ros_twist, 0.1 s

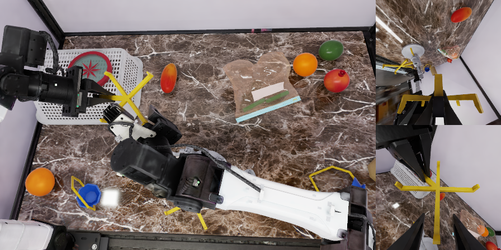R 258 140 291, 85 37 -38, 52 -73 45, 50. L 307 225 296, 21 -71 -67, 93 -7 37, 11. Camera -6 -5 850, 41 8 -91, 4 -100 -7

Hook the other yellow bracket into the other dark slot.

right_twist: {linear: {x: -0.003, y: -0.001, z: -0.004}, angular: {x: 0.00, y: 0.00, z: 0.00}}
right_gripper: {position: 0.051}
left_twist: {linear: {x: 0.000, y: 0.000, z: 0.000}, angular: {x: 0.00, y: 0.00, z: 0.00}}
left_gripper: {position: 0.000}
